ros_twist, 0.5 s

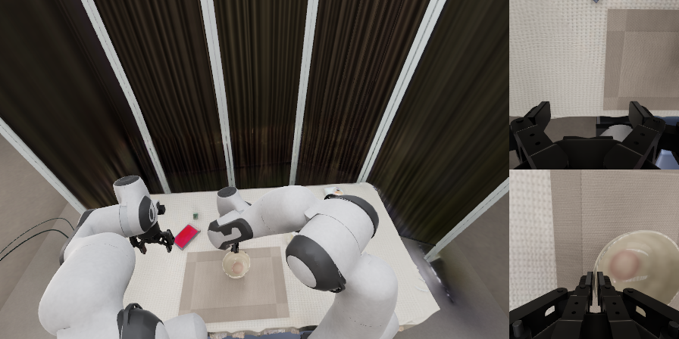R 368 68 121, -17 0 -99, -99 0 17, 5. L 316 349 259, -19 1 -98, -1 -100 -1, 85. Camera -109 -19 1086, 70 -2 -71, -6 -100 -4

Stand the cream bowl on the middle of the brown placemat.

right_twist: {linear: {x: -0.028, y: 0.027, z: -0.047}, angular: {x: 0.00, y: 0.00, z: 0.00}}
right_gripper: {position: 0.000}
left_twist: {linear: {x: 0.000, y: 0.000, z: 0.000}, angular: {x: 0.00, y: 0.00, z: 0.00}}
left_gripper: {position: 0.085}
